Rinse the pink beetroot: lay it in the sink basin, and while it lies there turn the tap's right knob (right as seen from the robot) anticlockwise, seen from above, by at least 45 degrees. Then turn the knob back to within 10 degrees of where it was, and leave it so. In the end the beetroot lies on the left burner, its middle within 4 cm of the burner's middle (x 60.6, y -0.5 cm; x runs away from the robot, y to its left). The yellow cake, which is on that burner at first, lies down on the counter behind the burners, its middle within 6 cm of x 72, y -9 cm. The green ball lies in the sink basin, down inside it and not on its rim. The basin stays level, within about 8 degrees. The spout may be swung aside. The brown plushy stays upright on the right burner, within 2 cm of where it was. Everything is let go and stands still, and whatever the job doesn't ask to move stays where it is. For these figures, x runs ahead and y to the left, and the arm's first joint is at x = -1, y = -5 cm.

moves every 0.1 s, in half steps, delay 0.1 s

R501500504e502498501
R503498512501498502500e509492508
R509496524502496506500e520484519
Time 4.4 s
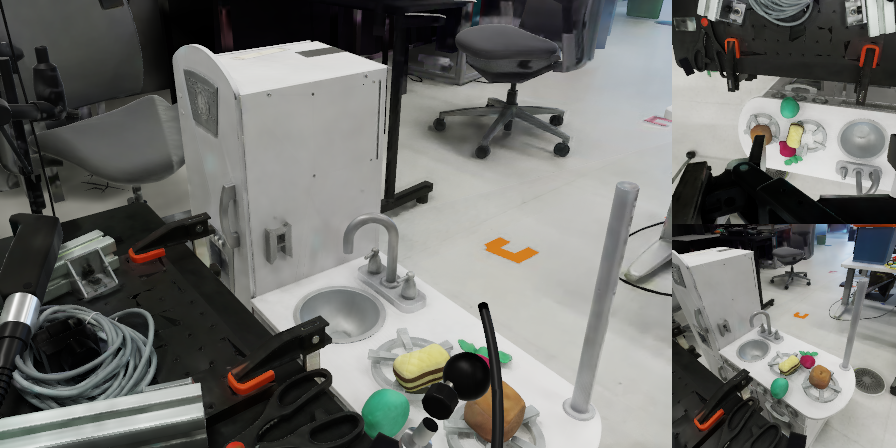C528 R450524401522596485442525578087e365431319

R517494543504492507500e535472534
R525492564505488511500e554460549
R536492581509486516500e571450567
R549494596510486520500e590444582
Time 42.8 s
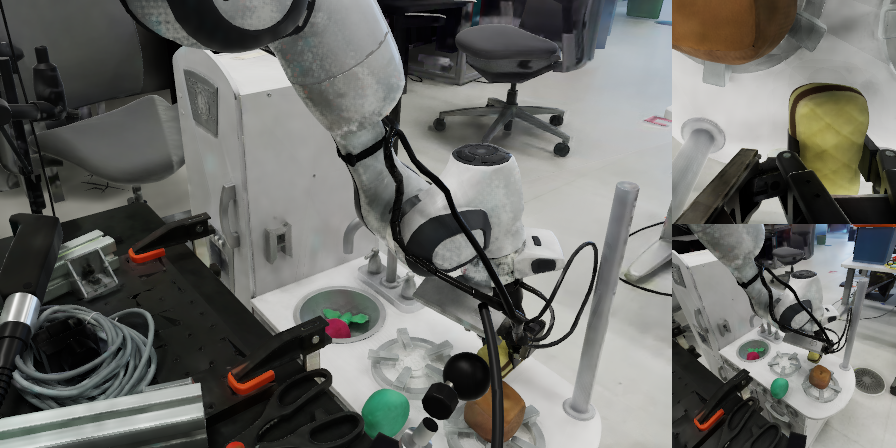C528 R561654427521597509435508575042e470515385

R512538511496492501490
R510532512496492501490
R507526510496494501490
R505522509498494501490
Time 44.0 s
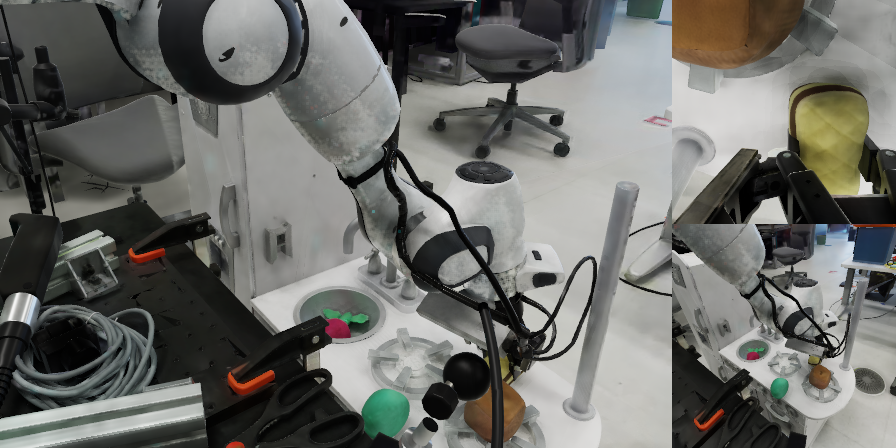C528 R562660428521598508432509573042e468525384

R502496501
hold
R499500496
R497500497
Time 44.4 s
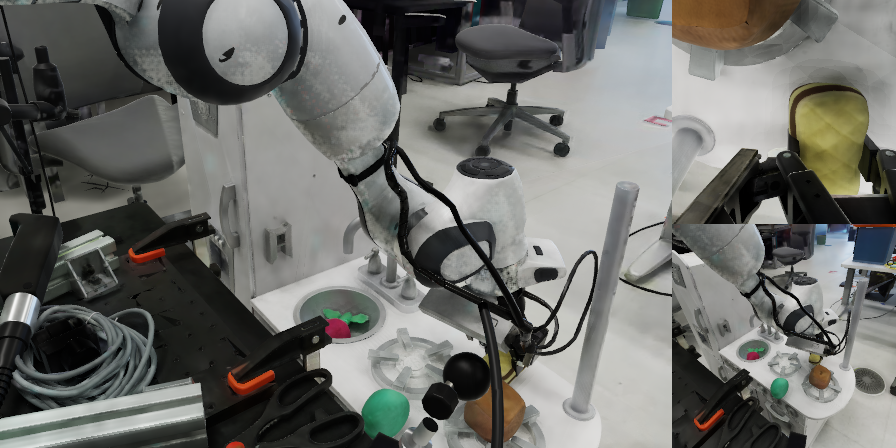C528 R563659429521597508432509572042e468525384

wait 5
R498500499502502501533
R498498499501500502533
R500498500500500500533
R500498500500500500526
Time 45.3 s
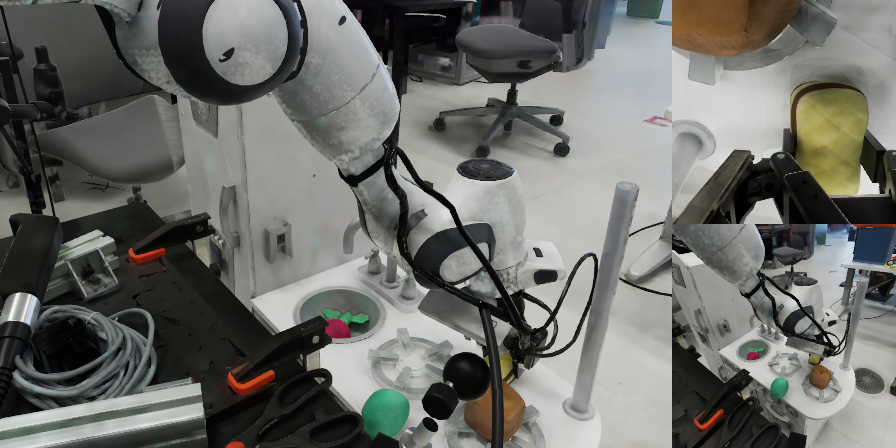C528 R563660428521598508432509573053e468525384

R500498500500500500518
R500498500500500500509
hold
hold
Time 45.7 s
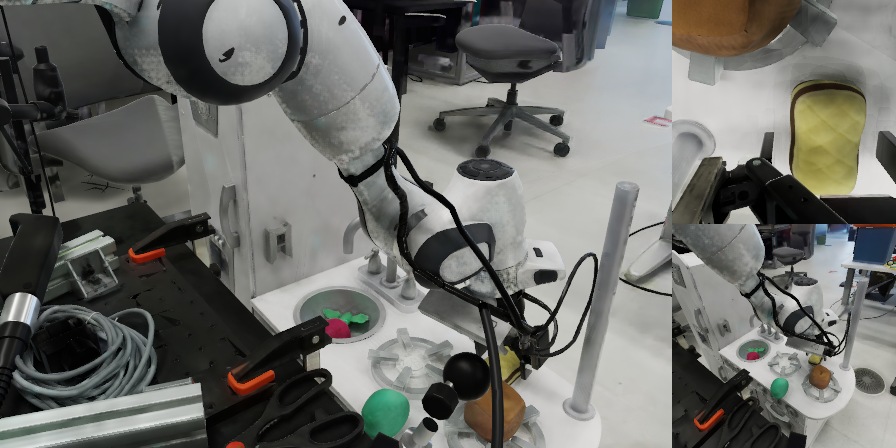C528 R563659428521598508432509573075e468524384

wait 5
R481470493
R465442485
R442412500499490504500
R421392516498482509500
R407408537497478511500
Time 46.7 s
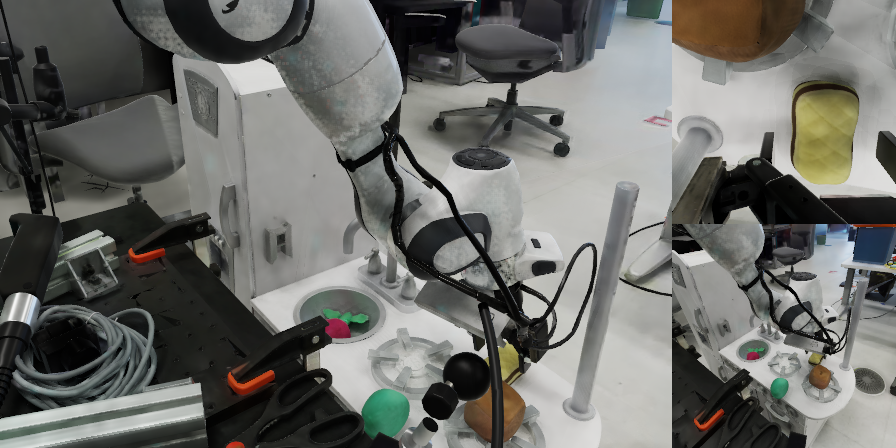C528 R560653427521597508431509572075e469515386

R399434546495476510500
R401464545494478508500
R404490542494478508500
R410504541493478506500
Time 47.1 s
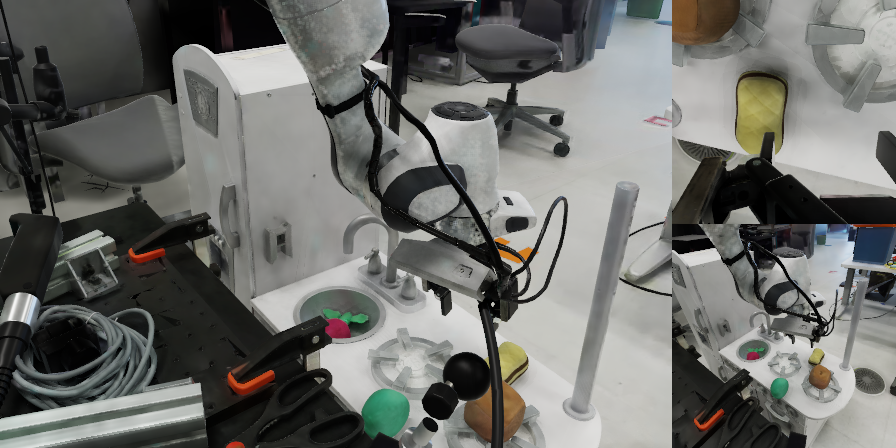C528 R547644435514599509423505564075e468499391

R416510539493478506500
R443506527494484502500
R444506531494484502500
R443506533494482502500
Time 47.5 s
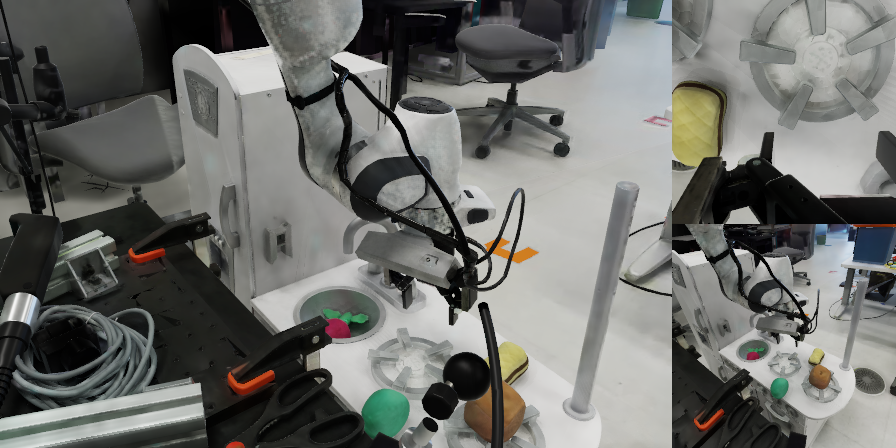C528 R534645442509599507418503557075e465496395

R433508540495480504500
R449504532496484501500
R445506535496484501500
R442506536494482502500
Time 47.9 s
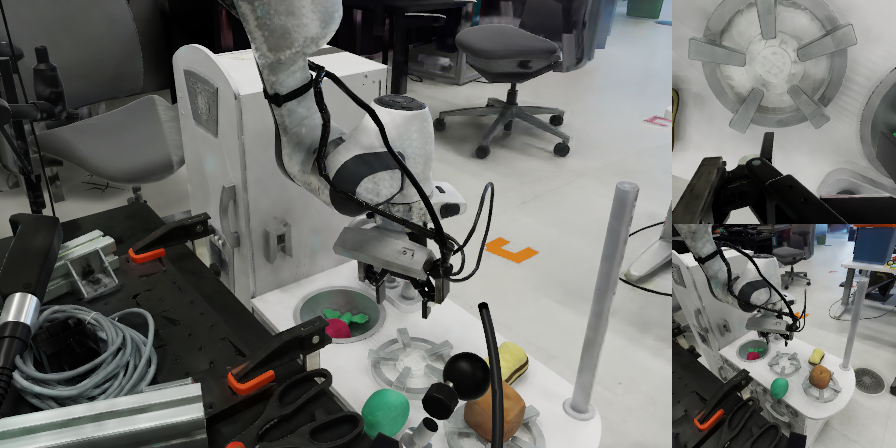C528 R524647447506600506413502550075e461495399

R433508542495480504500
R449506533495484504500
R445506535495484504500
R445506533493484504500
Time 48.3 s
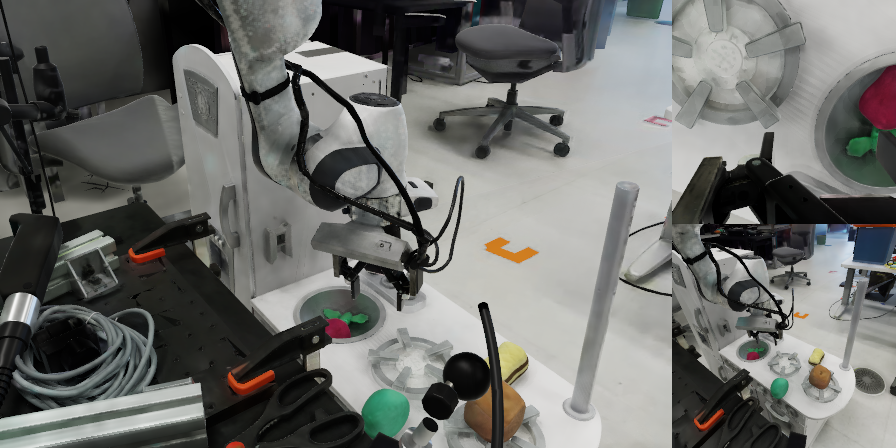C528 R515648453504600506410501543075e458495402

R439508534493482504500
R449506532492484502500
R454506528492486502500
R464506521492488502500
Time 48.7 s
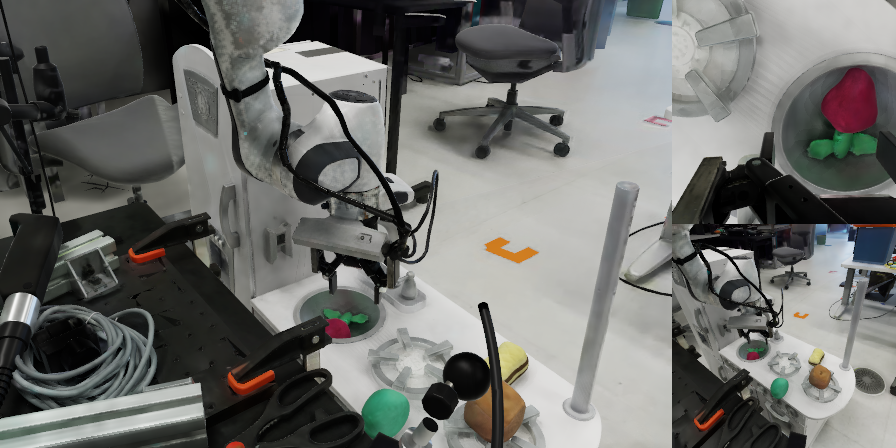C528 R506649459502600504407500536075e454495405

R473506516494490502500
R481506512494492502500
R484506511494494502500
R486506510494494502500
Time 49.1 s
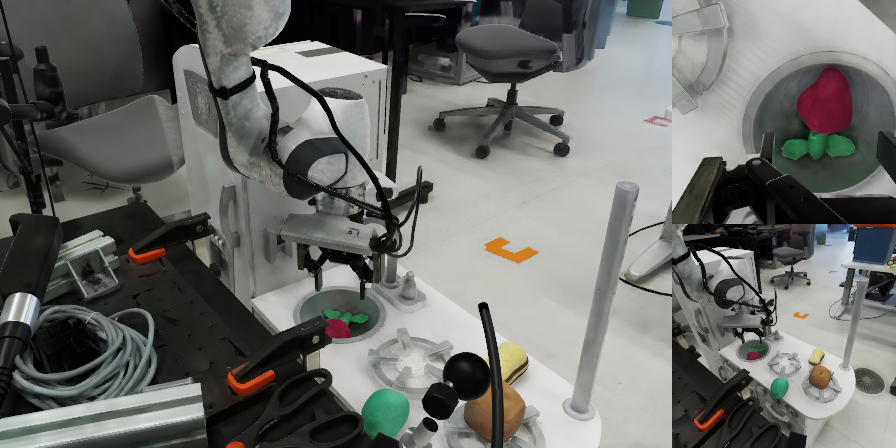C528 R500650461500600502405500532075e452495407

R487506512496494499500
R489506514496494499500
R489506514496496499500
R493506510
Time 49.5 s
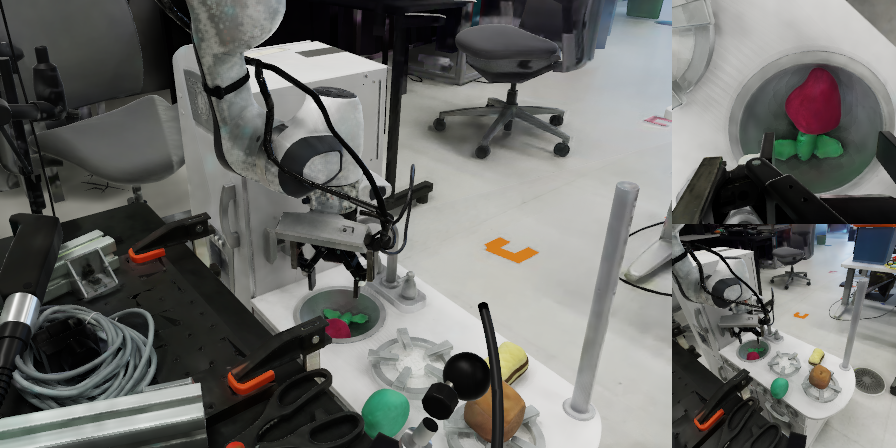C528 R497650463500600502404499529075e451495408

R498506507
R503506503
R505506503
R507506502
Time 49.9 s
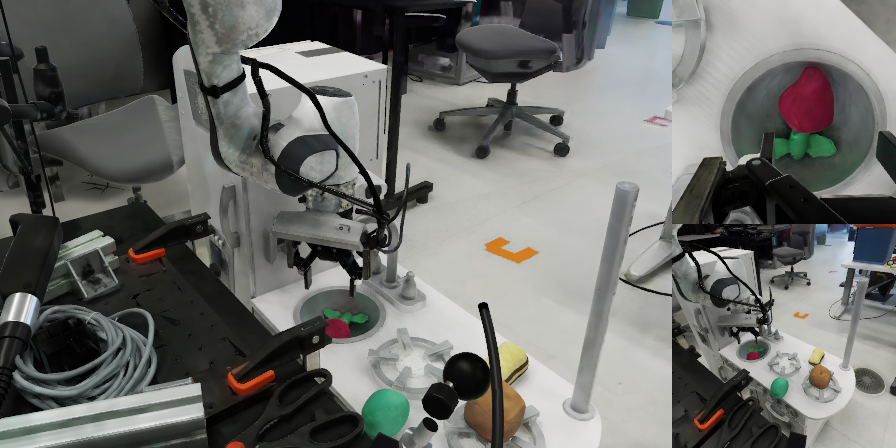C528 R496650463499600501404499528075e450495409

R507506502
R507506504
R509506504
R507506502
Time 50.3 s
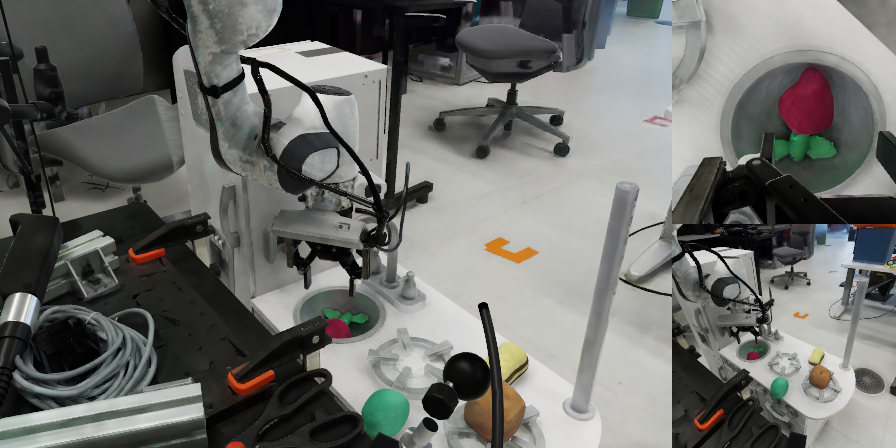C528 R496650464499600500404499529075e450495409

R505508503
R502506501
R501504502
hold
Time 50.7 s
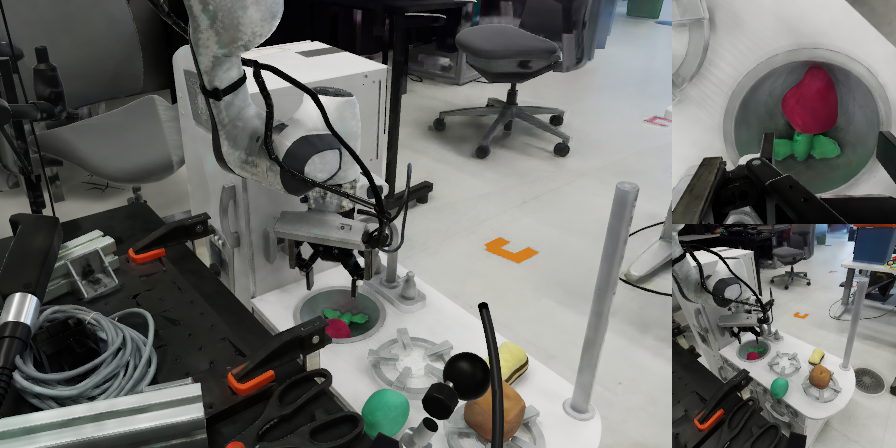C528 R497651464500600500404500529075e450496409

hold
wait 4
R499526498
R499552498
R499574498
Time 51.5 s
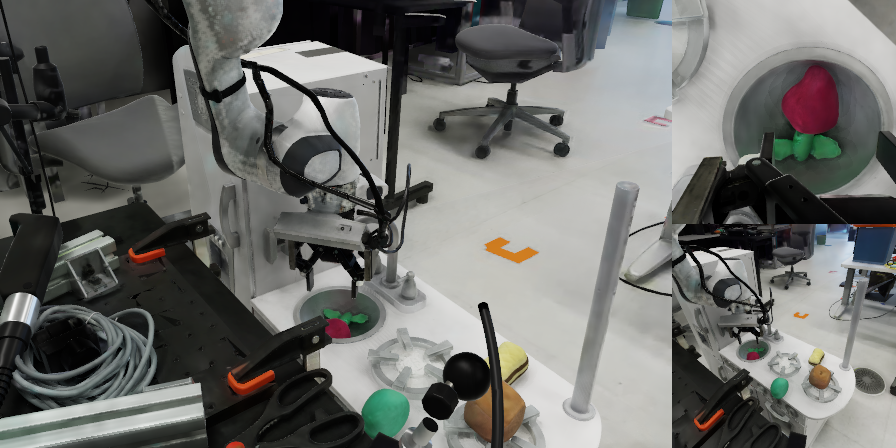C528 R497652464500600500404500529075e450498409

R500582500
R503578503
R506562507
R509550510
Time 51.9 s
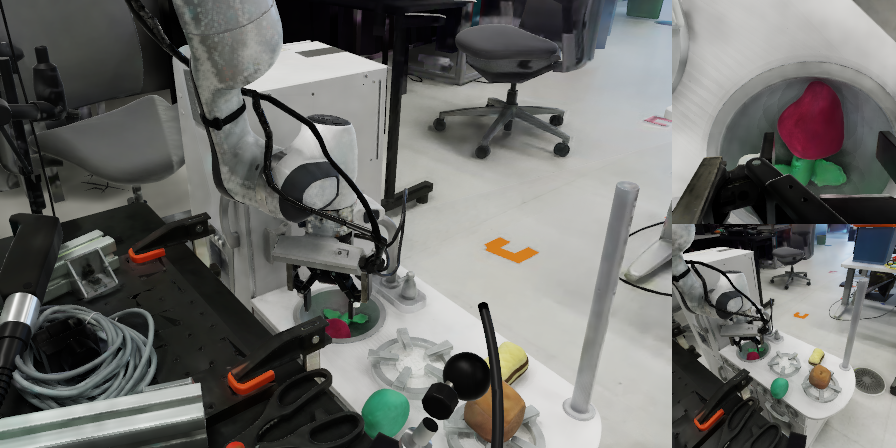C528 R496662462500600499404500528075e450506409

R509540510
R509532510
R508528506
R507526504
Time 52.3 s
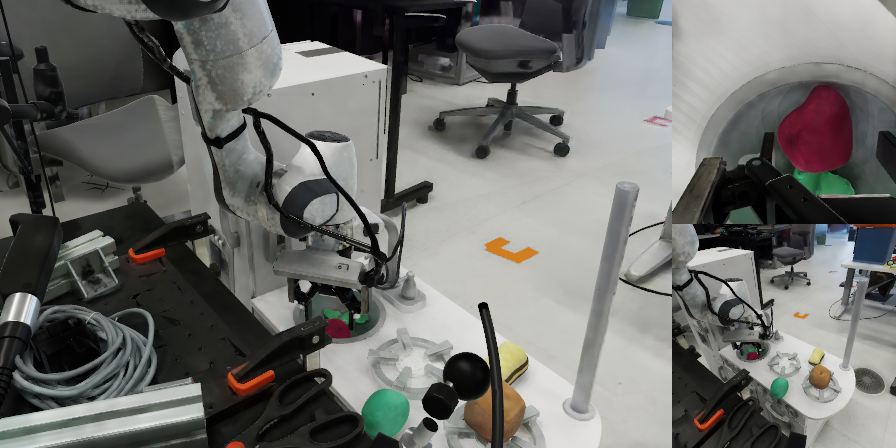C528 R496667463500600499404500528075e449513408

R506526505
R505526503
R505522503
R505516503
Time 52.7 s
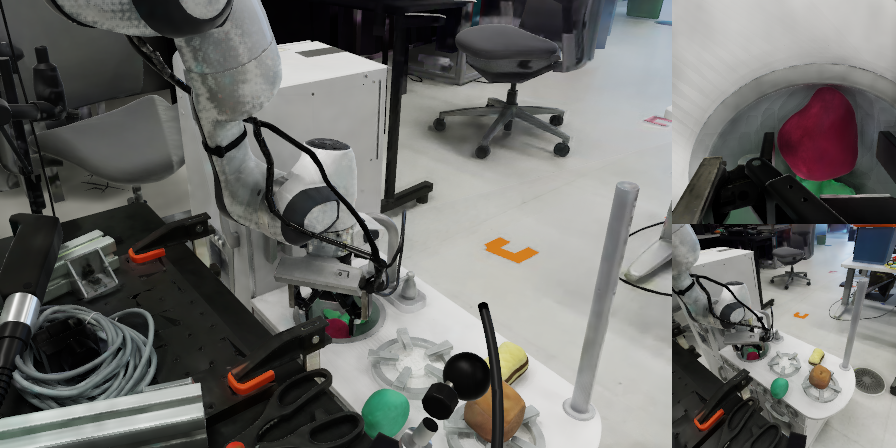C528 R496671463500600499404500528075e449516408

R505510503
R505506503
R505504503
R504504501
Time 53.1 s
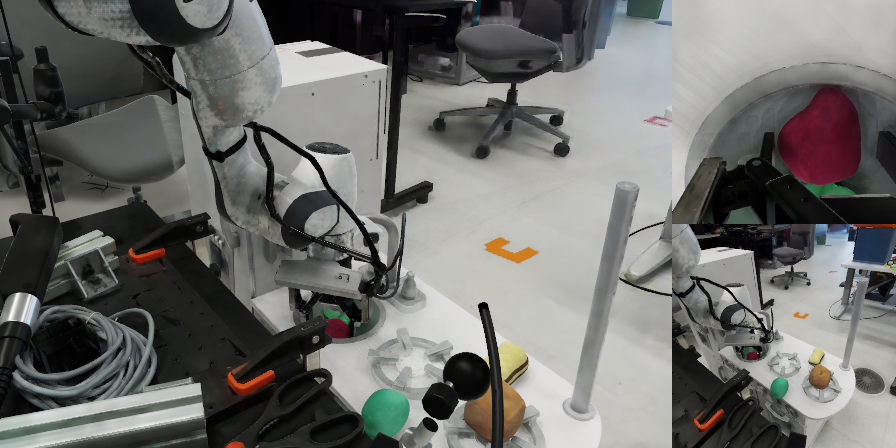C528 R496672463500600499404501528075e449518407

R504504499
hold
hold
hold
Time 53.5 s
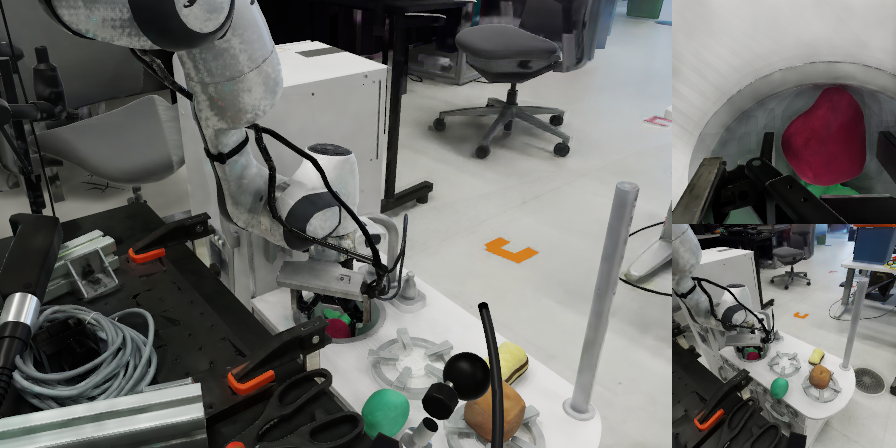C528 R497672463500600500404501529075e449519407

R497498503
R497498503
R497498503
R496498501
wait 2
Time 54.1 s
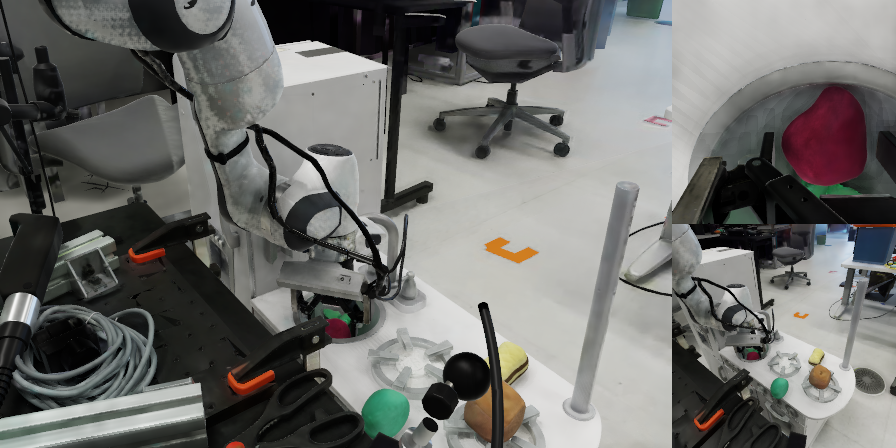C528 R497672464500600500404500529075e449519407

hold
hold
R499498498500498500460
R499498498500498500460
R498498501500498500460
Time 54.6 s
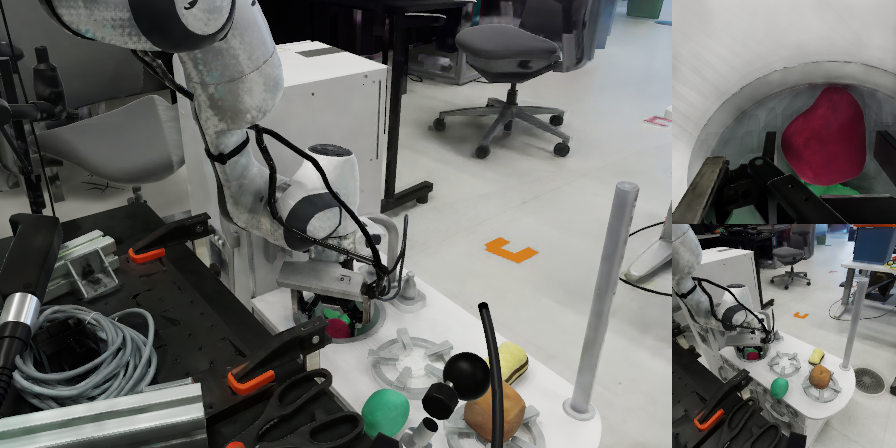C528 R497672464500600500404500529067e449519407

R498498501501498502460
R498498499500498500460
R499498498500500500460
R499498498500500500460
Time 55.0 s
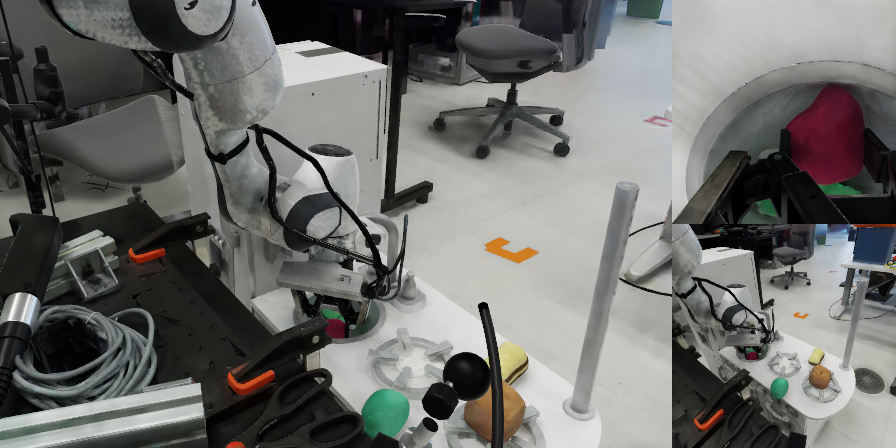C528 R497672464500600500404500528052e449519407

R499498498500500500460
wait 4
R496472485
R492446471
R500408465499504502490
